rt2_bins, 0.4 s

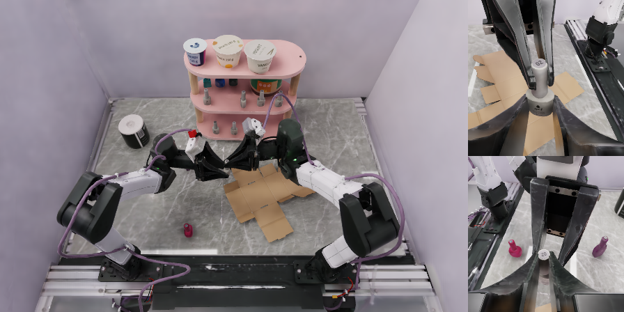R 255 2 254, -15 99 -1, 99 15 -3, 13. L 252 9 210, -13 -99 3, -99 13 8, 27. Camera -187 -25 966, 54 1 -84, 1 -100 0

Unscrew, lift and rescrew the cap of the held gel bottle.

0 128 128 129 128 127 59 255 127 129 129 129 126 199 255
